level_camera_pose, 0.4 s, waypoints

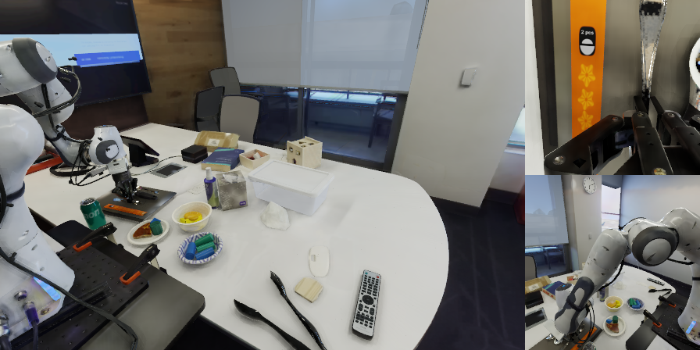R -630 613 984, 1 100 0, 29 0 96, 10. Camera 642, -2 46 89, 100 4 0
R343653496501600500529500596010

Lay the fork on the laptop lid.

R342652496500600500532500595024
